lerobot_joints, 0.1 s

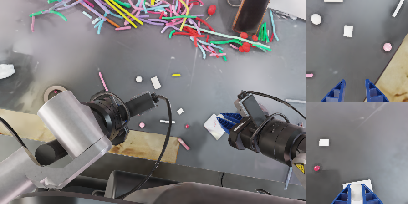R joints 4 -46 29 -126 146 -61 84, 261 -155 80, 32 35 -88, 73 -68 -1, 11. L joints 12 39 -30 -131 -155 -64 -76, 218 121 73, 29 -37 -88, -79 -61 0, 23. Camera 100 233 855, 20 -23 -95, 16 -95 27
{"right_j1.pos": 3.7, "right_j2.pos": -46.3, "right_j3.pos": 28.6, "right_j4.pos": -126.0, "right_j5.pos": 146.2, "right_j6.pos": -61.3, "right_j7.pos": 83.7, "right_grip.pos": 11, "left_j1.pos": 12.4, "left_j2.pos": 39.5, "left_j3.pos": -29.9, "left_j4.pos": -130.5, "left_j5.pos": -154.5, "left_j6.pos": -64.3, "left_j7.pos": -75.7, "left_grip.pos": 22}

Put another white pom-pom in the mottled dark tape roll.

{"right_j1.pos": 6.5, "right_j2.pos": -49.8, "right_j3.pos": 25.4, "right_j4.pos": -125.7, "right_j5.pos": 143.3, "right_j6.pos": -58.4, "right_j7.pos": 82.9, "right_grip.pos": 9, "left_j1.pos": 7.8, "left_j2.pos": 35.5, "left_j3.pos": -34.3, "left_j4.pos": -128.8, "left_j5.pos": -156.7, "left_j6.pos": -67.7, "left_j7.pos": -74.9, "left_grip.pos": 23}
